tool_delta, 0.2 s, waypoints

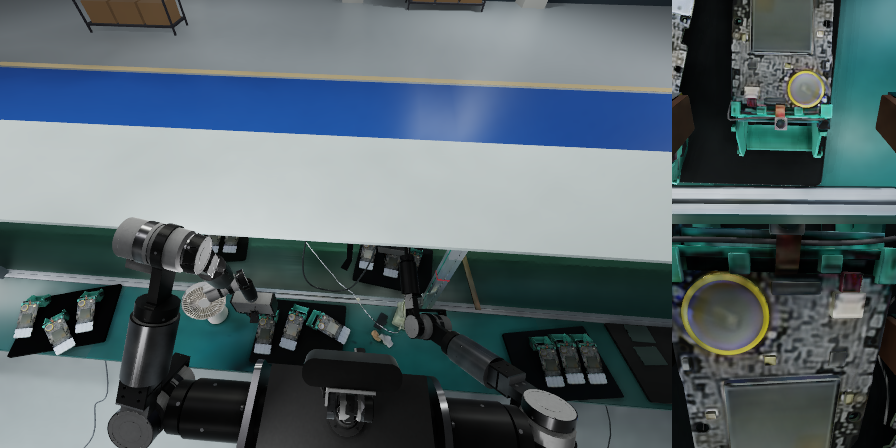R 283 1148 738, 20 94 28, 95 -12 -28, 74. L -272 1069 408, 1 100 -3, -100 2 8, 74. Camera 1195, 1 78 63, 100 -1 0

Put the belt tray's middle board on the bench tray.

R500500499500500501459 L499500500500500501500
